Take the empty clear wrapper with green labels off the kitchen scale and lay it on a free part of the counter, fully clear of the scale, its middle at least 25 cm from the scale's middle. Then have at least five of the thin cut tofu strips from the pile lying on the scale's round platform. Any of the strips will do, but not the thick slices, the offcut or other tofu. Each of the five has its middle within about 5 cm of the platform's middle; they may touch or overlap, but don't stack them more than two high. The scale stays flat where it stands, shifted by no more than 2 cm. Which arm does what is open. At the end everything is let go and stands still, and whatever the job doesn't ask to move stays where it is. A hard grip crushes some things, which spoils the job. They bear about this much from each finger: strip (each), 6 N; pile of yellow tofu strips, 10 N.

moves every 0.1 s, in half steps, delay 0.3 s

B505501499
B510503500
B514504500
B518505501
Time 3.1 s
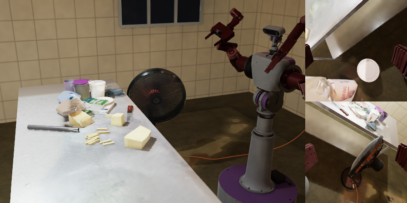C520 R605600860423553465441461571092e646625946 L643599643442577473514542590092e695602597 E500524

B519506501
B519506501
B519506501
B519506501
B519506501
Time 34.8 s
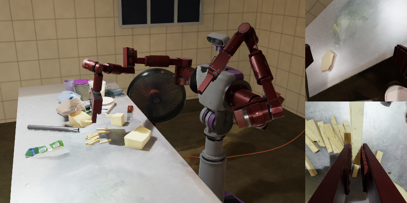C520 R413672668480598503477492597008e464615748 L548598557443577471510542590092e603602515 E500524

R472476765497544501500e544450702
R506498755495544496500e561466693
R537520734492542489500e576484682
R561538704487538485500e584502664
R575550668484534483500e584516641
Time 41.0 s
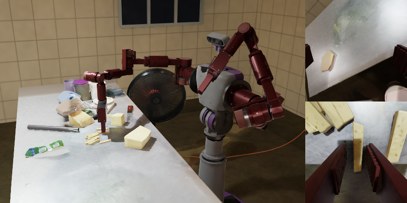C520 R432693661500600499488501599021e461622748 L548598557443577471510542590092e603602514 E500524

R500502500500500500486
hold
hold
hold
hold
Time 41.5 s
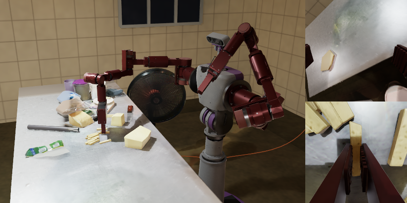C520 R432694661500600499488501599007e461623748 L548598557443577471510542590092e603602514 E500524

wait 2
R499488502
R500476500
R500472500
R500472500
R500482500
R500494500
hold
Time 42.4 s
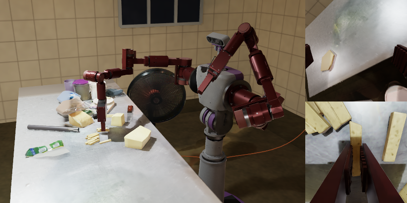C520 R432690662500600500489500599007e461621748 L548598557443577471510542590092e603602514 E500524

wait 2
R491496515499502502500e498494514
R462482557502506505500e497474543
R429464613506514510500e498448579
R405448668509522513500e505428615
R402438712509528513500e518418648
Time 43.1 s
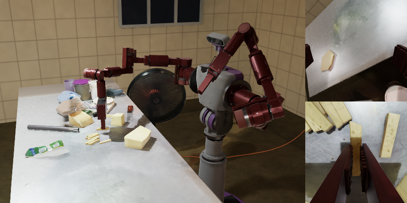C520 R429687666499600499490500600007e461616755 L548598557443577471509542590092e603602514 E500524

R416436748506534510500e537418670
R443446765502538505500e557428684
R474460764497540501500e575446684
R506480744493540497500e585468671
R530500709488536492500e586488649
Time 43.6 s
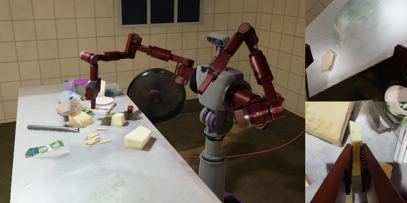C520 R407673722490599508516494598007e468600788 L548598557443577471510542590092e603602514 E500524

R542516664486530491500e578502621
R540520616488522492500e562510589
R527514566492514494500e538510551
R511506525496506498500e515506520
hold
